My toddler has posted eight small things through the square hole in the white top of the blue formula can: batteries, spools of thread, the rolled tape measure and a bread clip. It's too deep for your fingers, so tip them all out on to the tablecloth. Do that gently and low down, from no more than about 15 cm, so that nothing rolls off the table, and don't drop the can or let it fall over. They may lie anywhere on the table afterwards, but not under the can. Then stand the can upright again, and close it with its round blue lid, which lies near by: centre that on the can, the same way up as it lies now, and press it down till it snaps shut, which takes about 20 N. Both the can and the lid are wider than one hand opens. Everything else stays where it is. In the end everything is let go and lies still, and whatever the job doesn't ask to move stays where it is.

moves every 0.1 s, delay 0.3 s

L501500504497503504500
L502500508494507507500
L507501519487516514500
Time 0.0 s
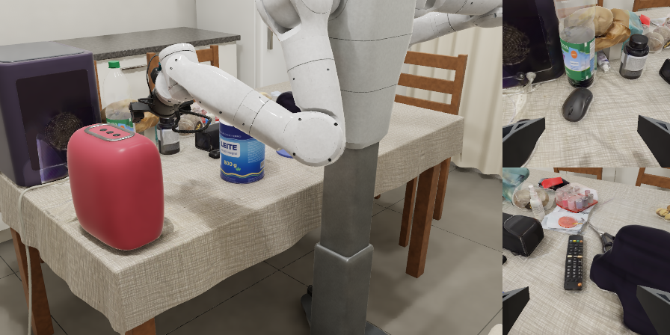C523 R568594676425557532540501592089e662527598 L437594553461559571588500548090e531580475

L511503528480522520500
L516503532477526522500
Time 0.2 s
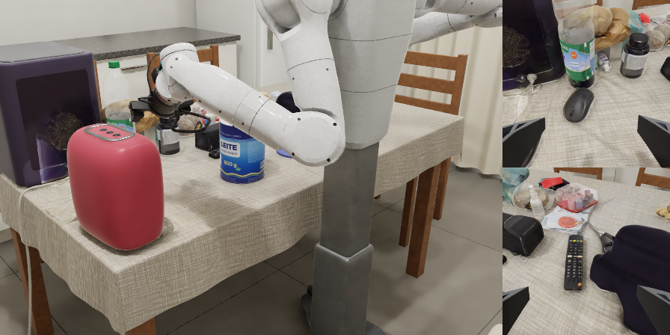C523 R568594676425557532540501592089e662527598 L437594553461559570589505546090e530580474

L517502533477528521500
L518502531477530519500
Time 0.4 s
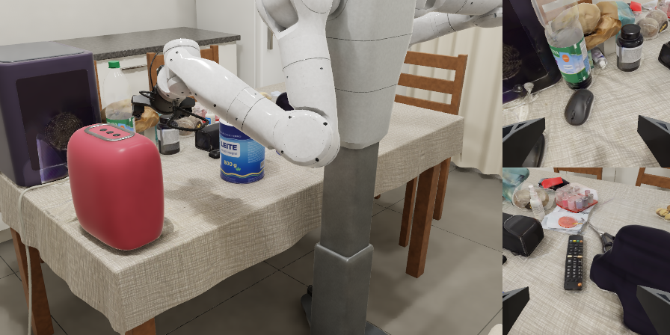C523 R568594676425557532540501592089e662527598 L438594556462561569591515538090e527579471

L518501529477530518500e427476502
L519500526477530518500e430474514
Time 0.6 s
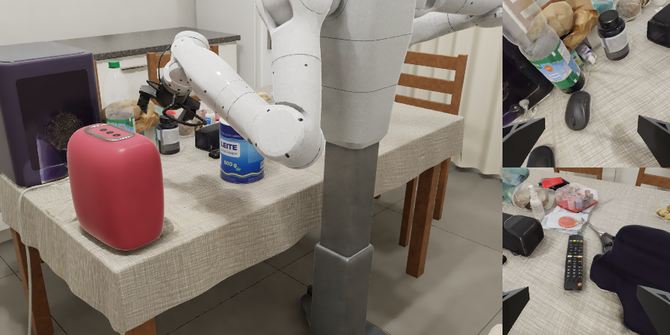C523 R568594676425557532540501592089e662527598 L441595562463567565593534518090e517576465

L520498527479531517500
L521496524479532515492
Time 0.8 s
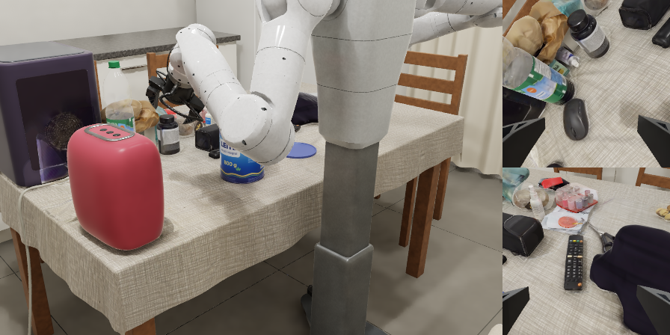C523 R568594676425557532540501592089e662527598 L446596570468574559586548485090e499570463

L521495522480533514492
L521491522482533513488
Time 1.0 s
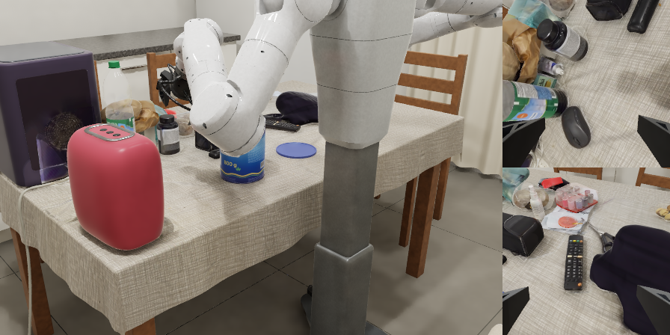C523 R568594676425557532540501592089e662527598 L450597574471579554578552465090e488567465

L524491521482533511492e463479549
L528490520483535508488e457459549
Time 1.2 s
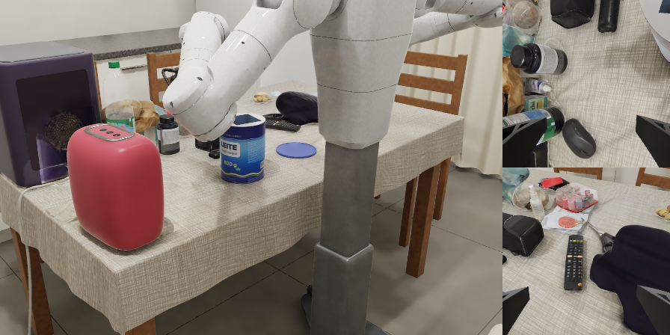C523 R568594676425557532540501592089e662527598 L456598579476586546557550435085e474560473

L528488517483535508491
L525485514484535508488
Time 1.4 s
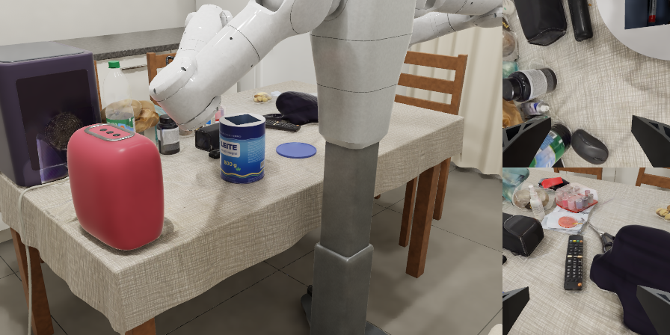C523 R568594676425557532540501592089e662527598 L460597581479589540540545420079e468558479

L530484514485536505492
L532483512486536503495
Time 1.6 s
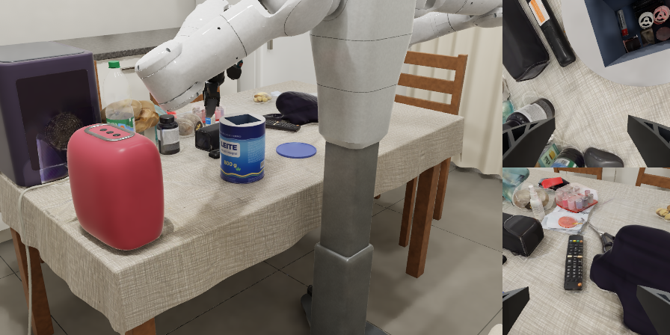C523 R568594676425557532540501592089e662527598 L470597585486594530510532406070e458549491

L535483510486537501500e494450552
L533483508488533500500e500456546
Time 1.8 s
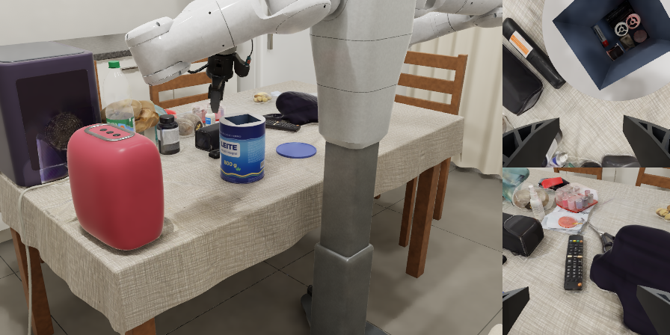C523 R568594676425557532540501592089e662527598 L477595587490597522484520403063e452539501

L529483507490529499500
L522489504494520499500
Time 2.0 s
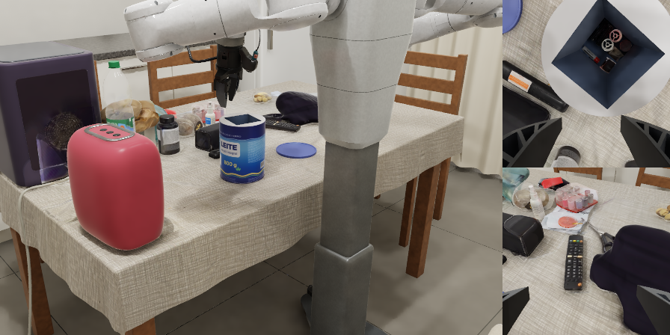C523 R568594676425557532540501592089e662527598 L484593588495599513458510410060e450530511

L514494503496512499500
L506498500498506500500e502484508
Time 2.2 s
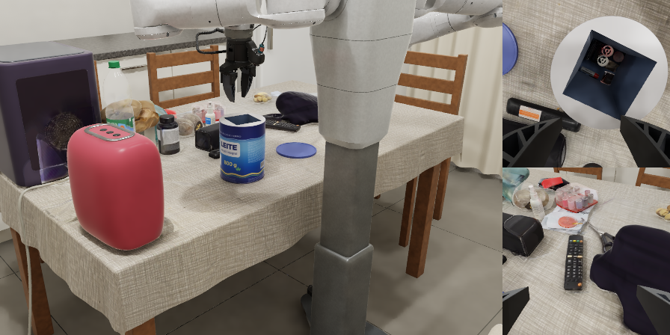C523 R568594676425557532540501592089e662527598 L491590589498600505438503421060e450523519

Le501487503
L498499500
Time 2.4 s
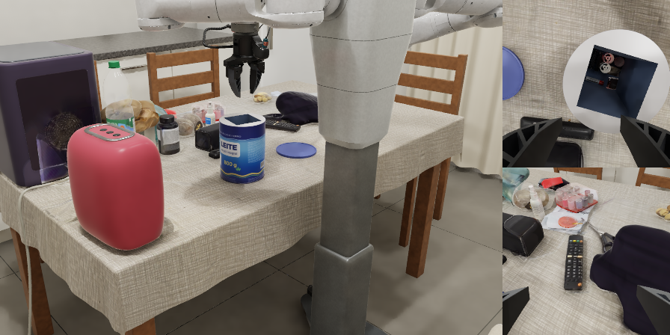C523 R568594676425557532540501592089e662527598 L496588590500600502429501430060e451520524

hold
hold
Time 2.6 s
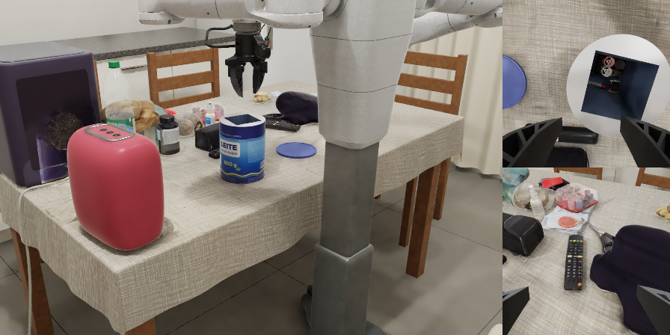C523 R568594676425557532540501592089e662527598 L497588590501600500427501432060e451518526

hold
L506503498499501500500
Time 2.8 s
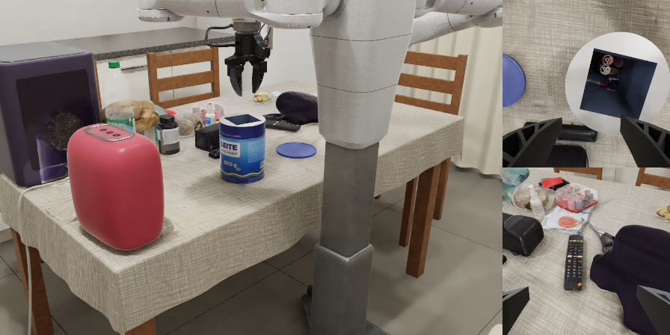C523 R568594676425557532540501592089e662527598 L496587590500600501426500432060e451516526

L511507496499503500500
L517515494500510500500e502492507
L520522493500515500500e503490509
L513526493500515501500
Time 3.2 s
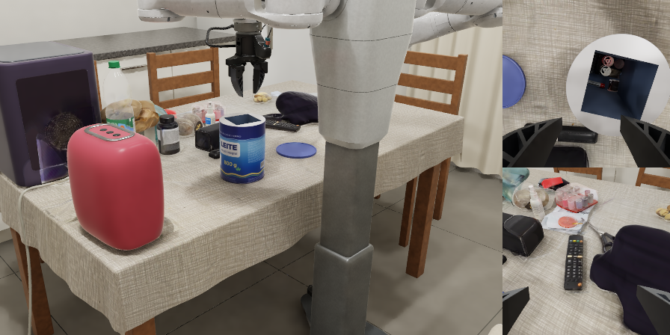C523 R568594676425557532540501592089e662527598 L498588590499600500426500433060e452516526

L508530496500513500500
L504536496499507500500
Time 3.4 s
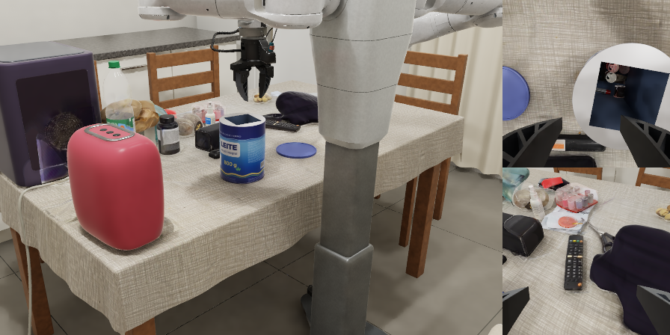C523 R568594676425557532540501592089e662527598 L501590589501600500423501437060e452516527

L502539497e504506509
L501536497e504503509
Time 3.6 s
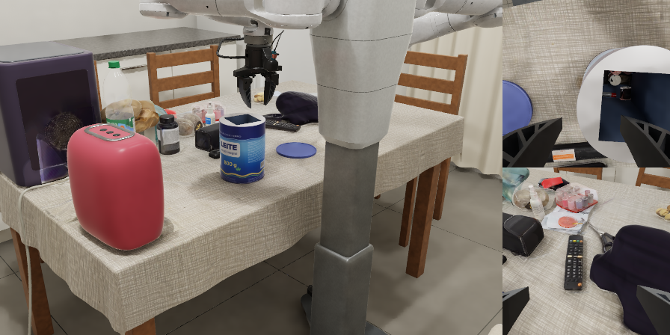C523 R568594676425557532540501592089e662527598 L504595588499600501416500446060e453515529

L498530499
L499522500
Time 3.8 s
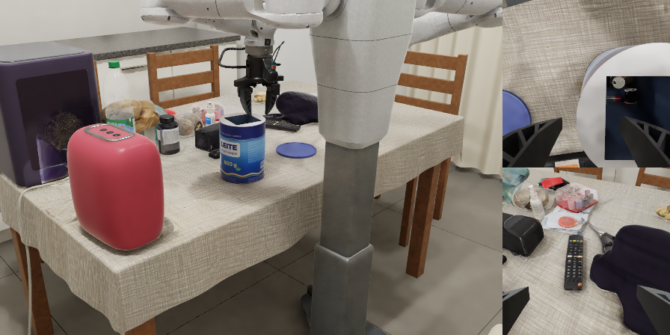C523 R568594676425557532540501592089e662527598 L505604588500600501413500451060e453518531

L501516498
L500508499500500499460
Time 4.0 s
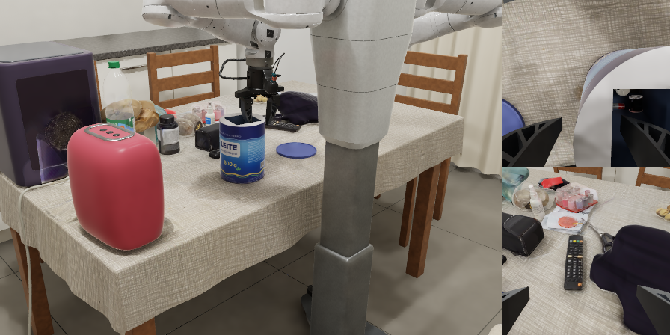C523 R568594676425557532540501592089e662527598 L505611588500600501413500451060e454519532

L500503500500500499460
L499501500500500500460e501496502
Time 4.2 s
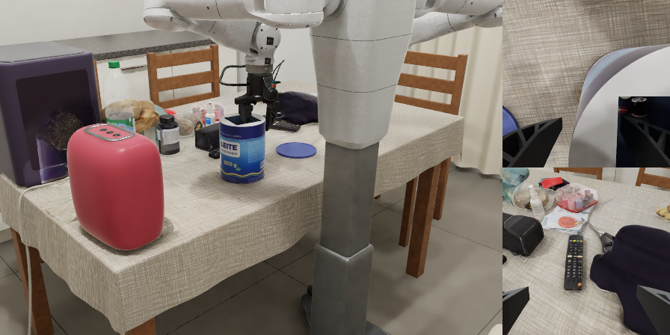C523 R568594676425557532540501592089e662527598 L505614588499600500413500451060e454521533

L500500500500500500472
L500500500500500500475
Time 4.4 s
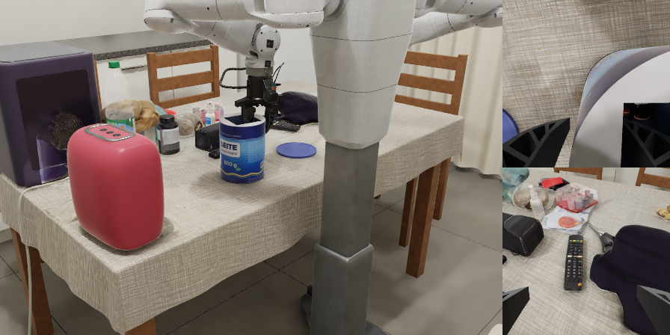C523 R568594676425557532540501592089e662527598 L505616588500600500413500451037e454521533

L500501500500500500475
L500501500500500500475
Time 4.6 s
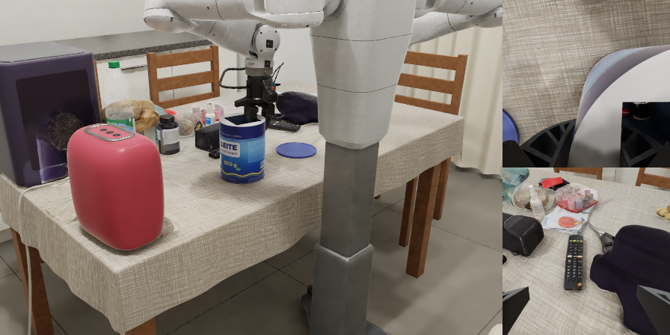C523 R568594676425557532540501592089e662527598 L505616588500600500413500451026e454521533

hold
hold
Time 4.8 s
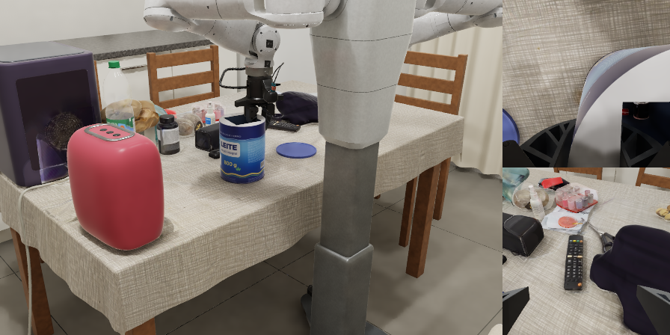C523 R568594676425557532540501592089e662527598 L505616587500600500413500451026e454520533

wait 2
L500496500
L500492500
L499487500502500496490
L498484503505500493490
L493473505511496484490
L490463506516492476490
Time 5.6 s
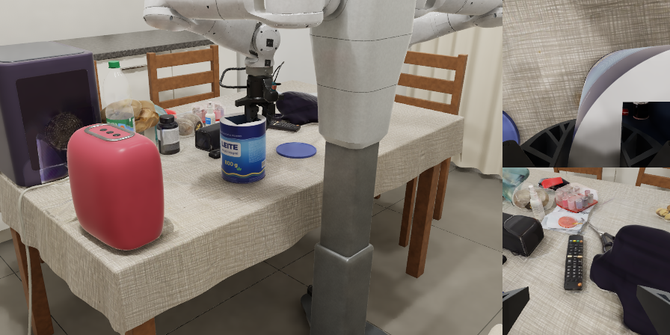C523 R568594676425557532540501592089e662527598 L505615587502600500413501451026e454520532

L482466508518487475490
L480475508518484476490
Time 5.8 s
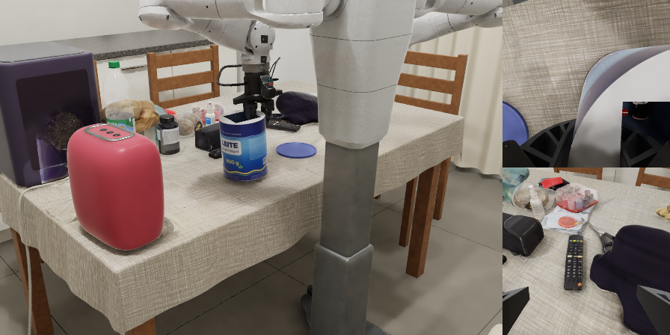C523 R568594676425557532540501592089e662527598 L506612587510599504413511451026e452519526

L481486505518483477490
L482490504519482478490
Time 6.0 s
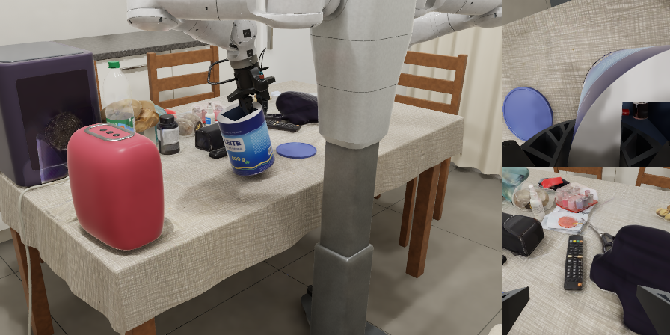C523 R568594676425557532540501592089e662527598 L505606588523596513418527450026e449518515

L482496502520482479490e516516445
L482500501521482480490e517515454
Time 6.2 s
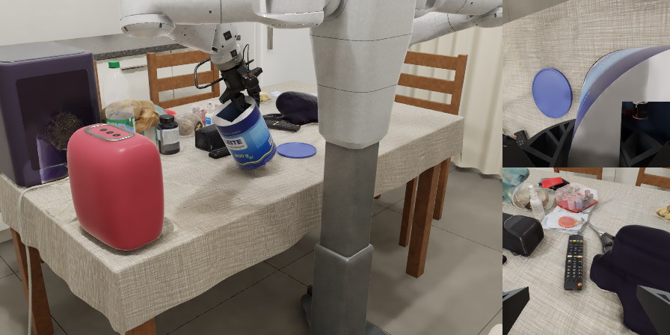C523 R568594676425557532540501592089e662527598 L501600590540586533433552447026e449520497

L483508497522481481490
L487512495522482483490
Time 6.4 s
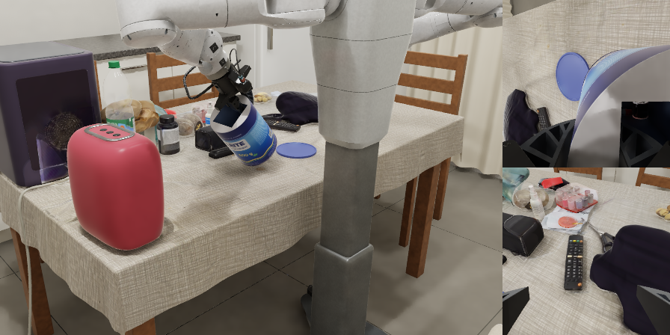C523 R568594676425557532540501592089e662527598 L497599591547573550449569449026e451523485

L490518492523485484490
L492521491526487484490
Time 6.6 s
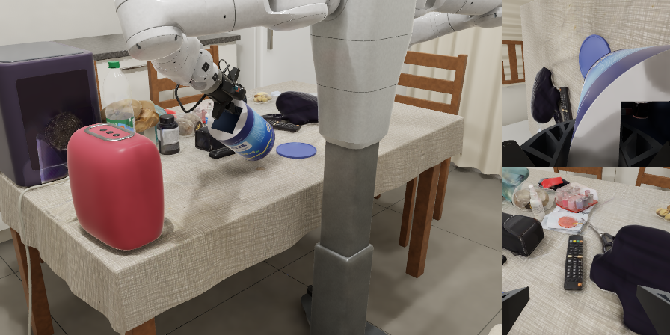C523 R568594676425557532540501592089e662527598 L493599592548556567465583456026e454526477

L496524490525491486490
L500526489523494488490
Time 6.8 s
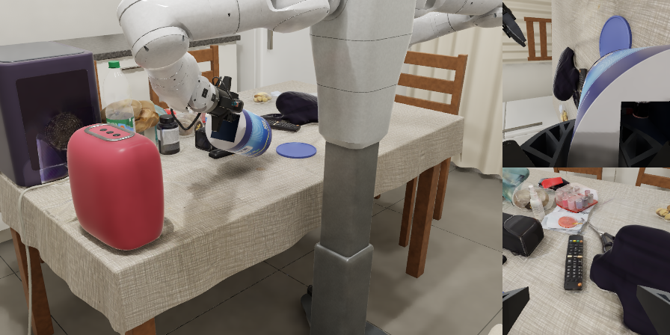C523 R568594676425557532540501592089e662527598 L490601592544538581480592468026e456529474

L502513493519497490490
L503500495515499493490
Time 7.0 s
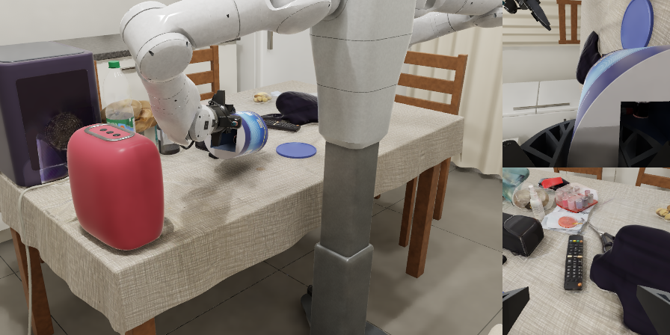C523 R568594676425557532540501592089e662527598 L487605590539517590492598485026e457535476

L501491497515500494490
L498491498515500495490
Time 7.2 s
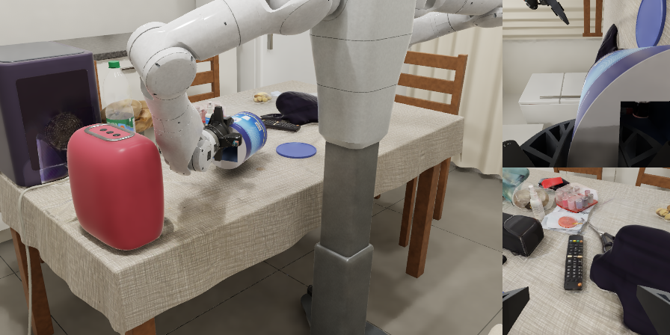C523 R568594676425557532540501592089e662527598 L486610587536501593499600500026e458544480

L499491499514501495490e511522509
L499489498513501494490e513522507
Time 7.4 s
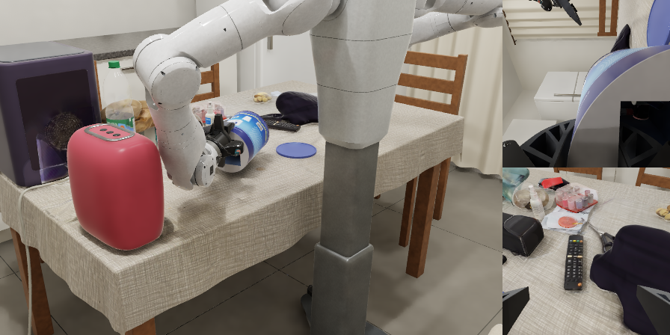C523 R568594676425557532540501592089e662527598 L487610586536490593504600509026e460549483

L498480498513499494490
L499473498513499495490
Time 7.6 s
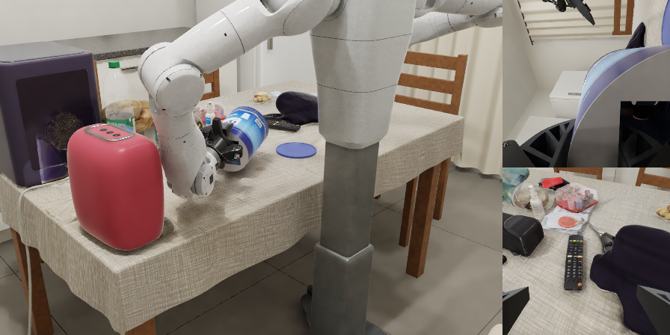C523 R568594676425557532540501592089e662527598 L486609585536481591507598518026e461553486

L498467498514500495490
L497466498514500495490
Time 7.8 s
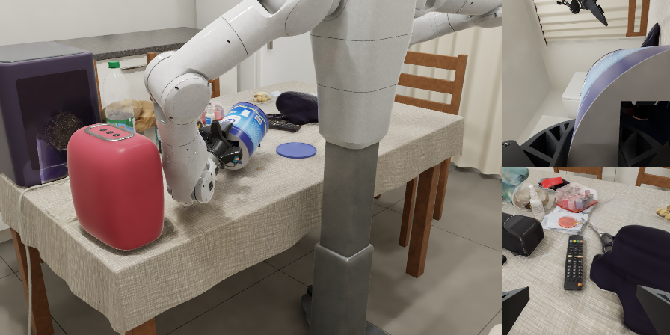C523 R568594676425557532540501592089e662527598 L486608584535472589510596526026e464557486

L498474499511500496490e506506496
L499482500508500497490e507507494
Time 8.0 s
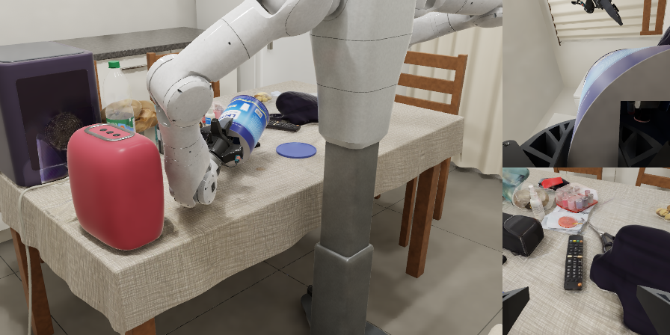C523 R568594676425557532540501592089e662527598 L486603583534464587513593533026e464558487

L498489500504499498490
L498493500
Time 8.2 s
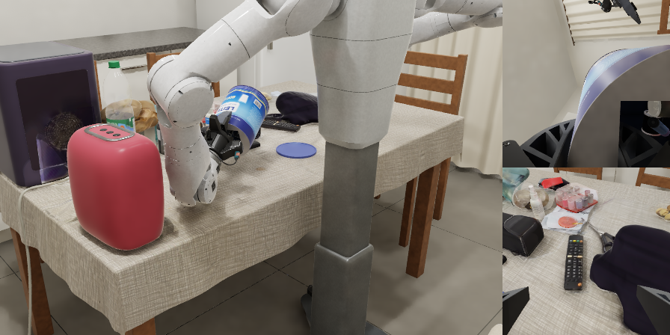C523 R568594676425557532540501592089e662527598 L486598582533457584516590540026e465559487

L499493501
L498493502
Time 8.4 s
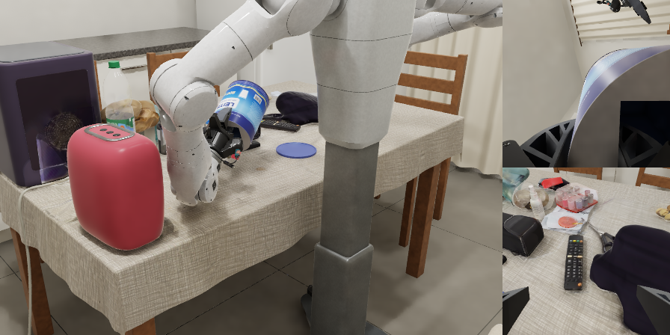C523 R568594676425557532540501592089e662527598 L486596582532454583517589543026e466560486

L498493502
L498493502
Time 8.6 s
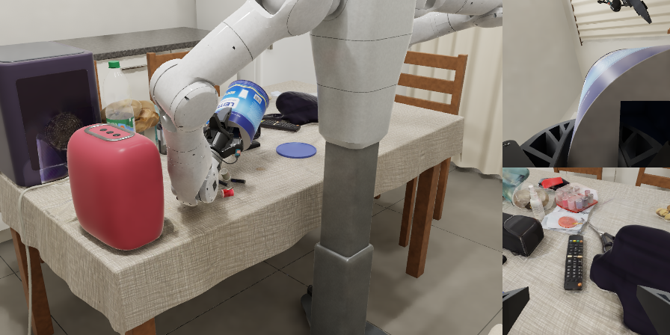C523 R568594676425557532540501592089e662527598 L486596582532454583517589543026e466560485

L499494501
L500496501
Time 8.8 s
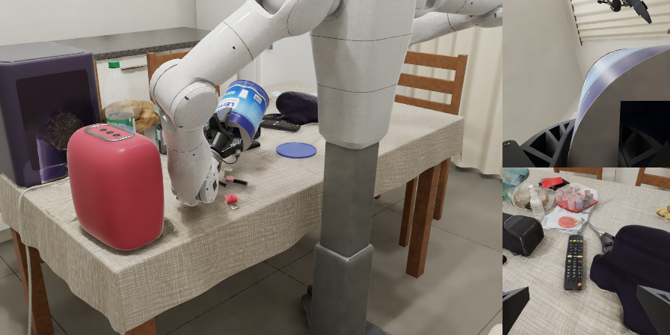C523 R568594676425557532540501592089e662527598 L486596582532454583517589543026e466560485

L500498501
hold
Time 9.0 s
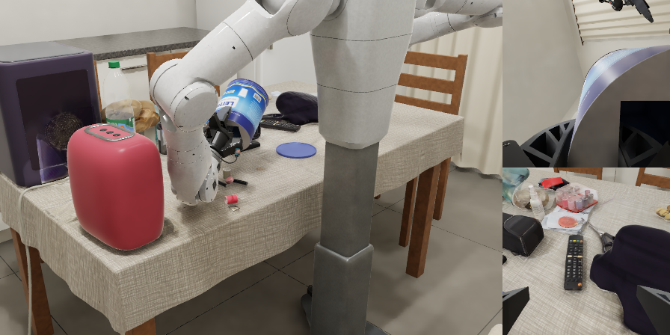C523 R568594676425557532540501592089e662527598 L485595582532453582517588544026e466560485

hold
hold
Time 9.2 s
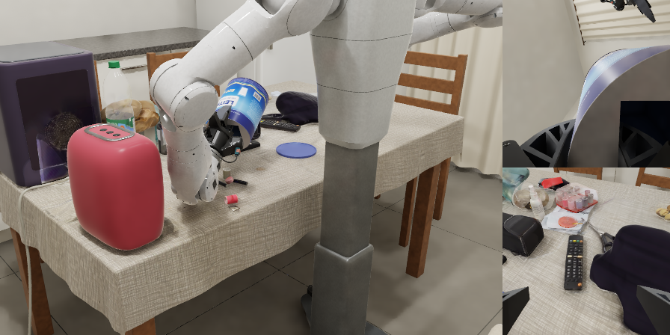C523 R568594676425557532540501592089e662527598 L485594582532452582517588544026e466560486

hold
L501502501496500502490
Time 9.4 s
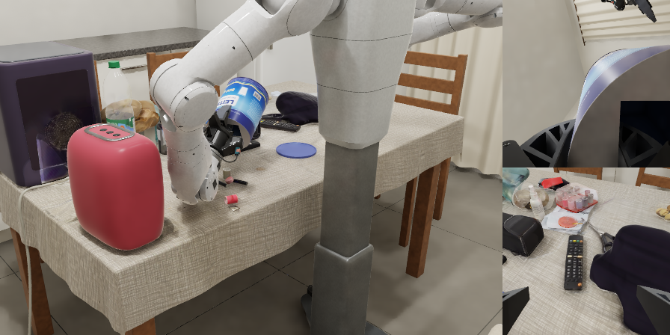C523 R568594676425557532540501592089e662527598 L485594582531452582517588545026e466560485

L501505503492501504490
L503513508481503508490
L507521513472504512490
L509517514471507514490e489465477
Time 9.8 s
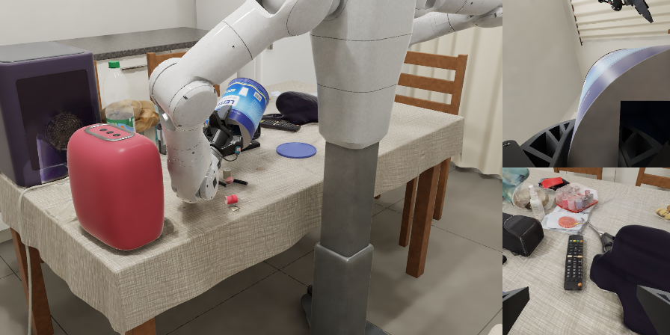C523 R568594676425557532540501592089e662527598 L486595583532455583516590542026e465558484

L510513517472509514490e491469484
L511493519473510515490
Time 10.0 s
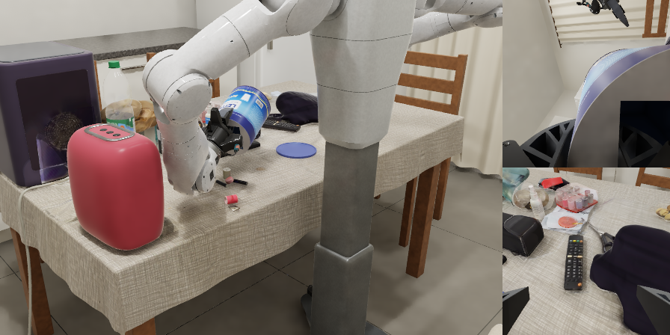C523 R568594676425557532540501592089e662527598 L487598585536467587513594531026e464555482

L512475520474510516490
L514466521477512518490
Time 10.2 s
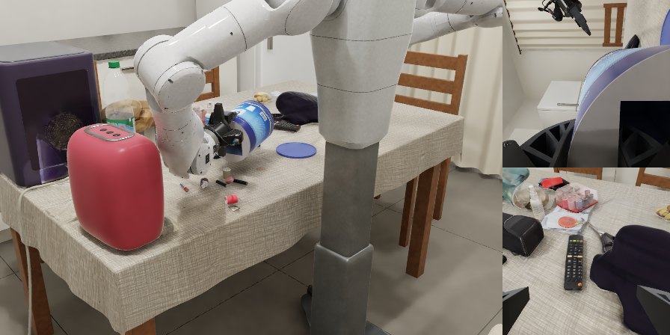C523 R568594676425557532540501592089e662527598 L490604589544497590502600502026e461546477

L515472521478513519490
L517480520478512520490
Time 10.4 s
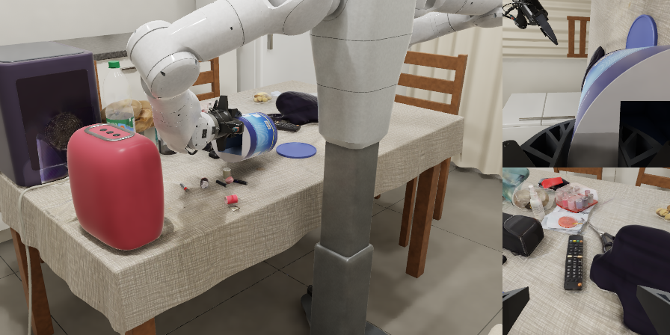C523 R568594676425557532540501592089e662527598 L493604592549521584491598480026e459540475

L519484521479512520490
L520493518478511521490
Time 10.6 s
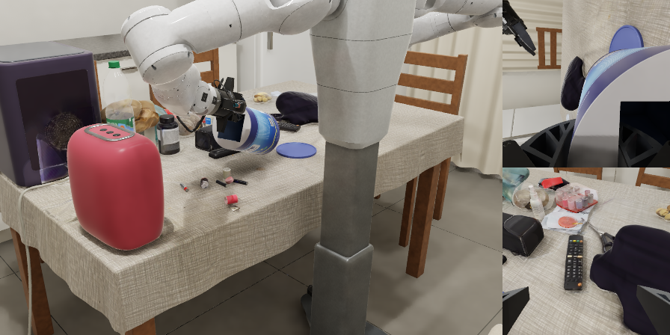C523 R568594676425557532540501592089e662527598 L495600596552543574477590464026e457535476

L518499518479510523490e492506573
L516509514478509524490e500507579
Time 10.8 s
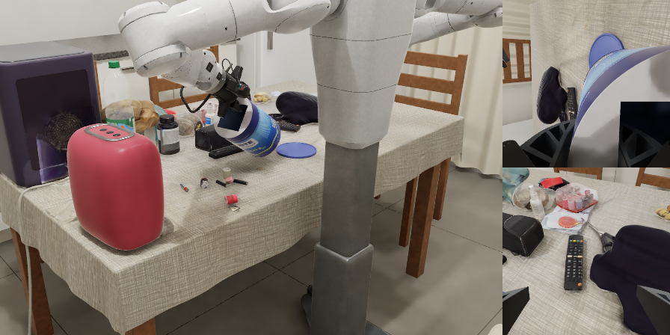C523 R568594676425557532540501592089e662527598 L499598599550562560462578451026e454534484

L515516513478506524490
L512524509478504524490
